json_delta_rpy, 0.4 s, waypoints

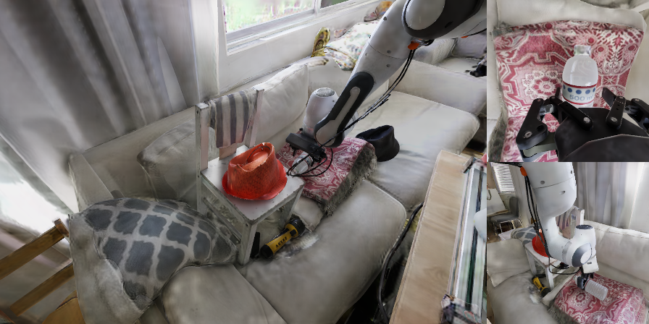R 574 -205 167, 11 0 -99, 99 -3 11, 88. Camera 272 534 900, 48 -54 -69, -78 -62 -6

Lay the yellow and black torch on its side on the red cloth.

{"arm": {"position": {"x": -9.3, "y": 5.2, "z": 57.1}, "rotation": {"roll": 0.1, "pitch": 0.1, "yaw": -0.3}}}
